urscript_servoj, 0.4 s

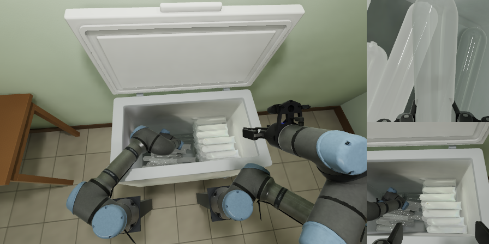R joints -47 -32 -113 -102 72 39, 259 -312 1126, 48 3 -87, 1 -100 -3, 88. L joints 55 23 44 10 74 39, 532 137 72, 34 10 -93, 90 27 36, 42. Camera 78 1 1688, 38 -9 -92, -11 -99 5
servoj([-0.8240, -0.5580, -1.9719, -1.7746, 1.2639, 0.6778]) # right
rq_move(0) # right
servoj([0.9541, 0.3952, 0.7766, 0.1669, 1.2876, 0.6885]) # left
rq_move(133) # left

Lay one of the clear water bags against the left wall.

servoj([1.0152, 0.3763, 0.8620, -0.0683, 1.3568, 1.0558]) # left
rq_move(251) # left
